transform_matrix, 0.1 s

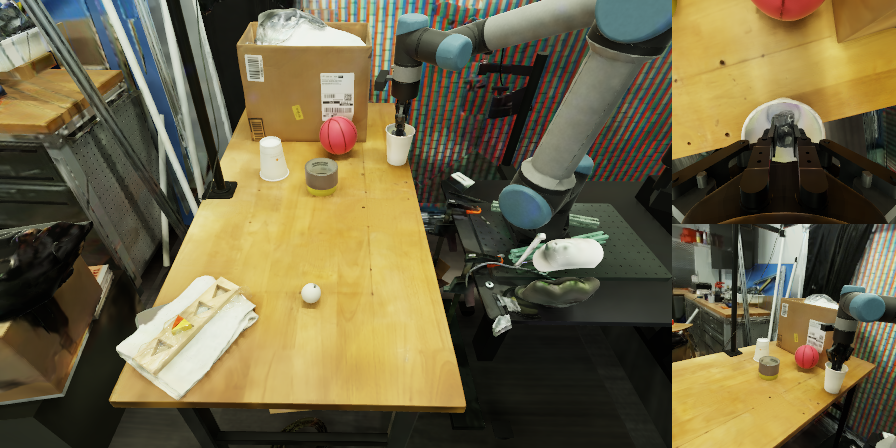R 386 -203 104, -1 0 -100, -22 -98 1, 17. Camera 530 811 627, 4 -75 -66, -100 -4 0
matrix: 0.976 -0.219 -0.010 0.386 -0.219 -0.976 -0.004 -0.203 -0.009 0.006 -1.000 0.104; gripper: 0.017

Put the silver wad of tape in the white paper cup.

matrix: 0.976 -0.219 -0.010 0.386 -0.219 -0.976 -0.004 -0.202 -0.008 0.006 -1.000 0.097; gripper: 0.000
